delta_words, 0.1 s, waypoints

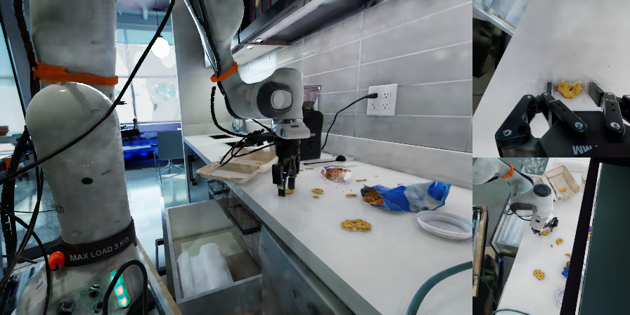R 144 261 667, 0 100 0, 61 0 80, 59. Camera 269, -1 22 98, 100 4 0

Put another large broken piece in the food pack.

R left 1 up 2 near 2 tipaway 0 open 1
